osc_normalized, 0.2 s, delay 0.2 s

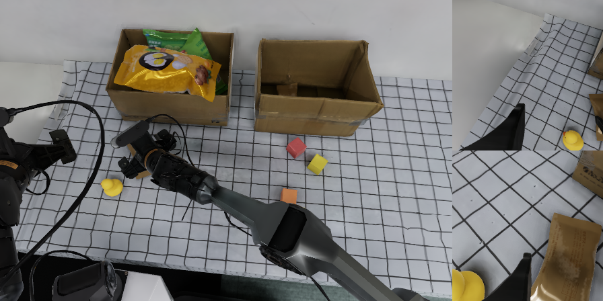R 326 288 55, 49 52 -70, 74 -68 1, 88. L 202 396 296, 65 35 -68, 46 -89 -2, 99. Camera 2 41 787, 43 4 -90, 11 -99 1

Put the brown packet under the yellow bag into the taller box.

[0.003, 0.025, -0.076, 0.003, 0.000, 0.022, -0.78, 0.000, 0.000, 0.000, 0.000, 0.000, 0.000, -1.00]
